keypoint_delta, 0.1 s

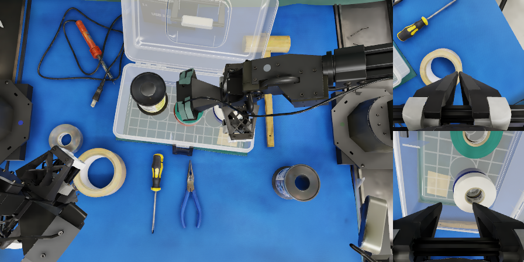R 106 578 152, 0 100 1, -4 -1 100, 44. L -196 495 -34, 25 95 -16, -57 1 -82, 0. Camera 669, 5 98 19, 100 -5 0

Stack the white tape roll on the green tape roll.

R511504501502500496501500505 L500500500
